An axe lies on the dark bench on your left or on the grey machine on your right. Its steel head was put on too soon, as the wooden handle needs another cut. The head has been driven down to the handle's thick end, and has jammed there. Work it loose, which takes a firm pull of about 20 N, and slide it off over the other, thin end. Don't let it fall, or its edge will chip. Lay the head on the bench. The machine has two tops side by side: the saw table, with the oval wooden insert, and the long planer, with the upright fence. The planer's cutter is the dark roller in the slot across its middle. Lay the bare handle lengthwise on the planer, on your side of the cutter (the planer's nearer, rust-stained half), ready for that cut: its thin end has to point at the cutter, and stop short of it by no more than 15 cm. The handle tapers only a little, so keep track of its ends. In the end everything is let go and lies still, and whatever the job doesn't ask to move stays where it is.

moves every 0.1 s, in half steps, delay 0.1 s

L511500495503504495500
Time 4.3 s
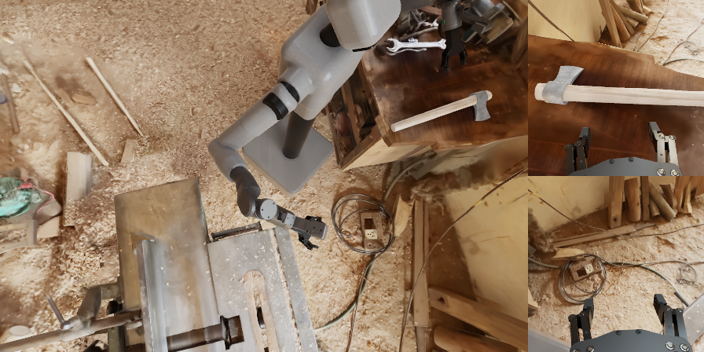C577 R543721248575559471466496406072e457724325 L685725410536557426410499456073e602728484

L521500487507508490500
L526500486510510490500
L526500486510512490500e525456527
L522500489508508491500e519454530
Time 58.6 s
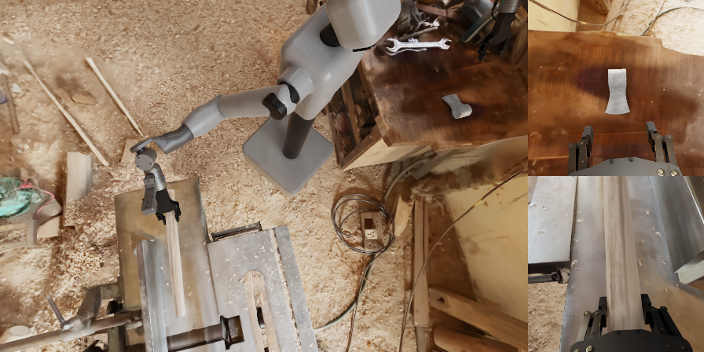C577 R407750260517561422402500478040e453723365 L703706408518581444405500470066e632682486

R500532500506502502490
R498530499508500503490e487478515
R500528500506500502490e483472518
R497530508509500504490
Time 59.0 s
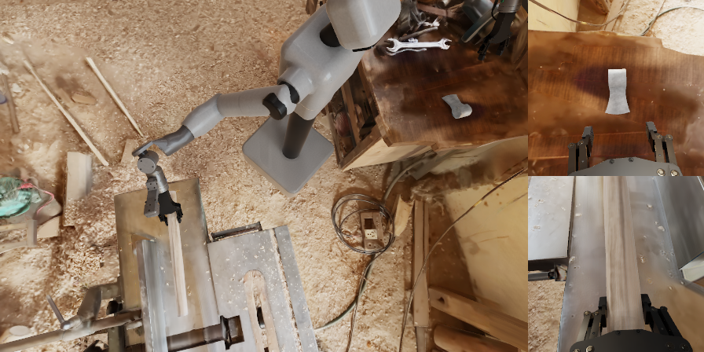C577 R407755259517564425402500479040e452721366 L703706408518581444405500470066e632682486

R499524504506500502490
R499520502
R497520501
R498518499e493486507
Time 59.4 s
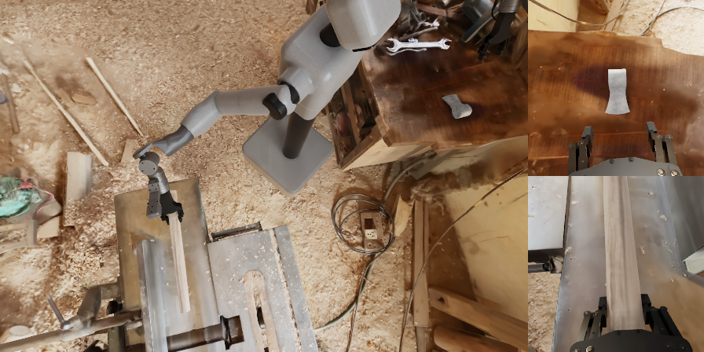C577 R407759260516566426402500479040e451719367 L703706408518581444405500470066e632682486

R498518499502500501490e489482509
R497518505505500503490
R499514502
R500510500
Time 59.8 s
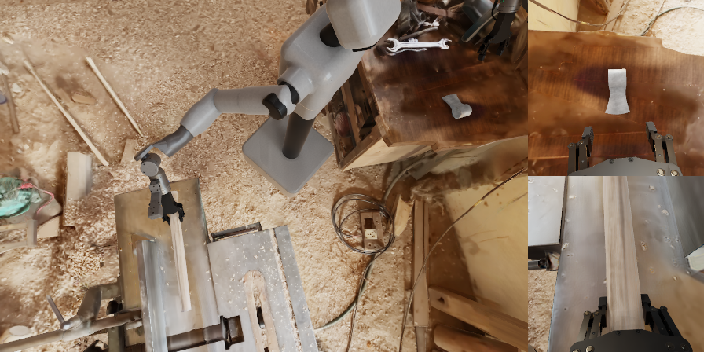C577 R407762260516567427402500479040e450718368 L703706408518581444405500470066e632682486

R500512500
R497514501503500499490
R497514501e493488503
R501510498e492488504
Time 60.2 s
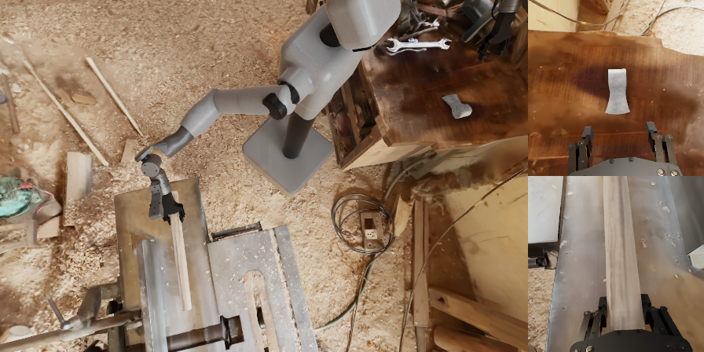C577 R407764260516567427402501479040e450718368 L703706408518581444405500470066e632682486

R499510502
R499510502
R498510499502502501490
R498512499
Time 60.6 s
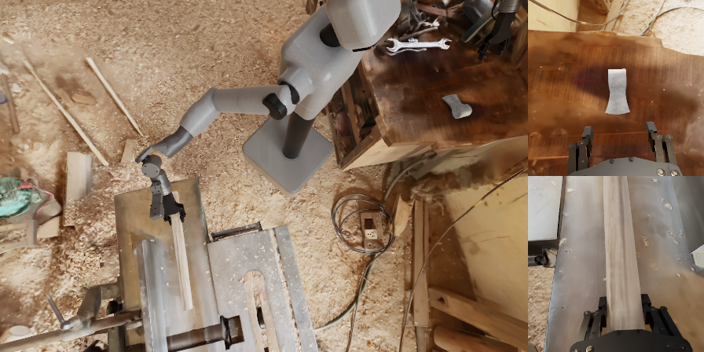C577 R407765260516567428402501479040e449716368 L703706408518581444405500470066e632682486

R500512500
R500510500
R500508500
R500506500e496492502
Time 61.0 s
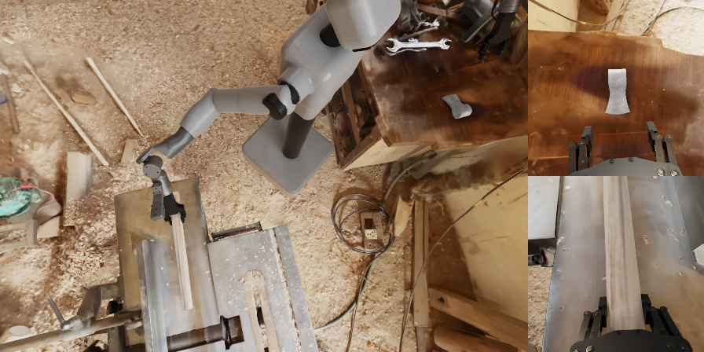C577 R407766260516568428402501479040e449717368 L703706408518581444405500470066e632682486

R499504502e496492502
R498504503
hold
hold
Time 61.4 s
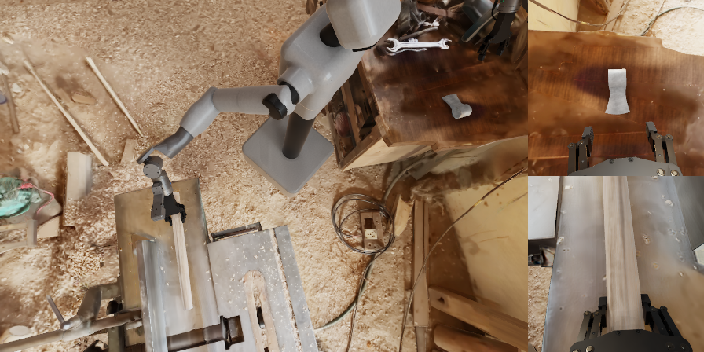C577 R407767260515568428402500479040e449716368 L703706408518581444405500470066e632682486

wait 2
R500504500
R500506500
R499508502
R499506502
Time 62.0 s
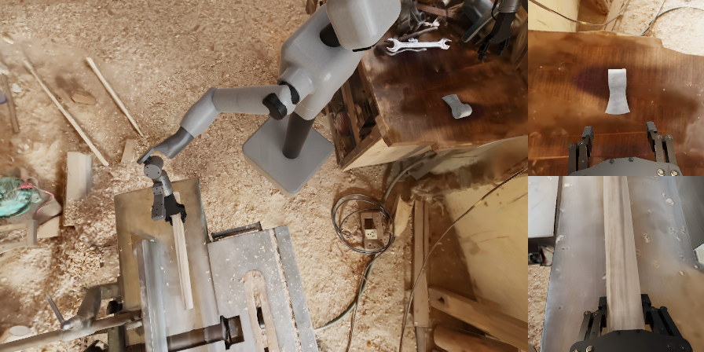C577 R407767260516568428402500479040e449716368 L703706408518581444405500470066e632682486

R499508502
R499512502
R500500500
R500500500500500500490
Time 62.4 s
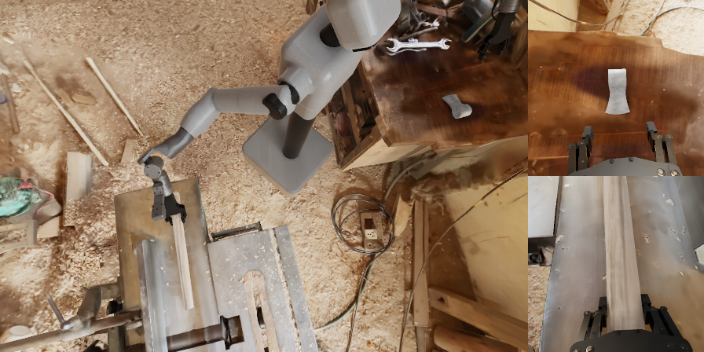C577 R407768260516567428402500479040e449716368 L703706408518581444405500470066e632682486

hold
hold
hold
hold
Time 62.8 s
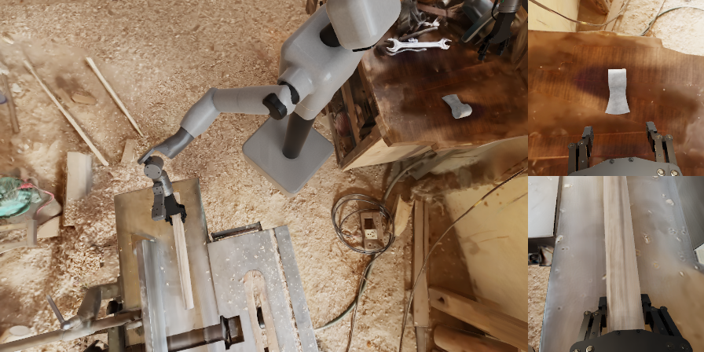C577 R407768260516567428402500479040e449717368 L703706408518581444405500470066e632682486

R500502500500500500534
R500502500500500500534
R500502500500500500529
R499502502500500500510
hold
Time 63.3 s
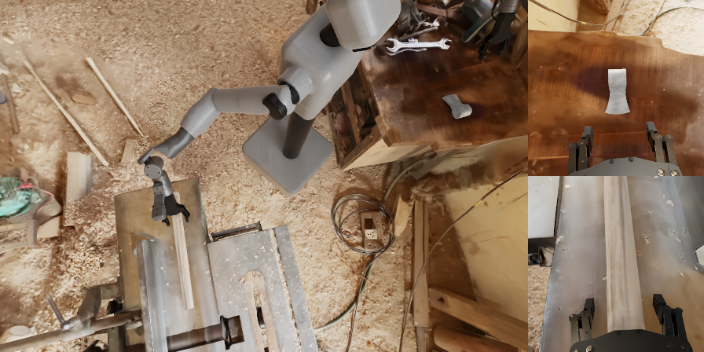C577 R407768260516567427402500479072e449716368 L703706408518581444405500470066e632682486

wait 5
R498472511503500499500
R495444521
R492426526
R493428532501500503500
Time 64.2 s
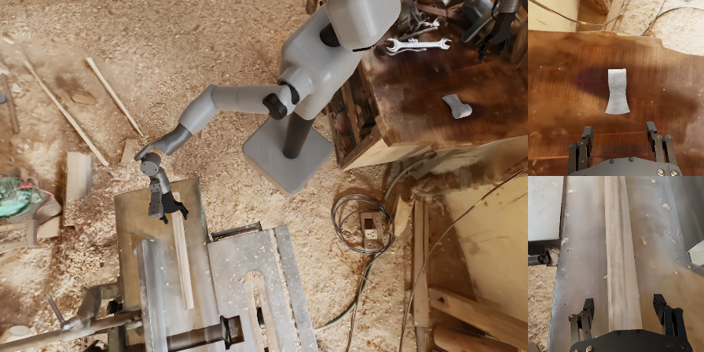C577 R406759263516568428402501479072e448713371 L703706408518581444405500470066e632682486

R493430532
R493430532e490452532
R493430532e489448531
R488432535
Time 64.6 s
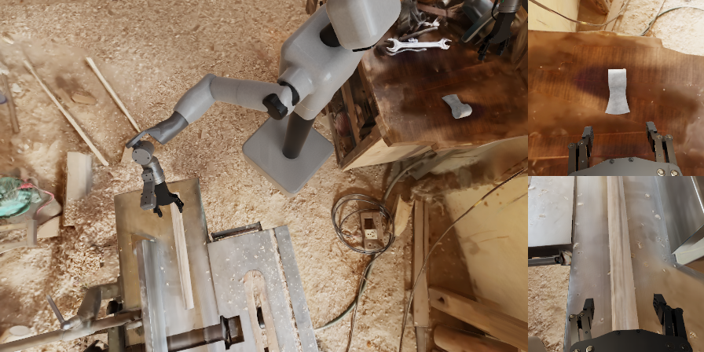C577 R405745269516568428402501479072e447706377 L703706408518581444405500470066e632682486

R494458520
R498486506
hold
hold
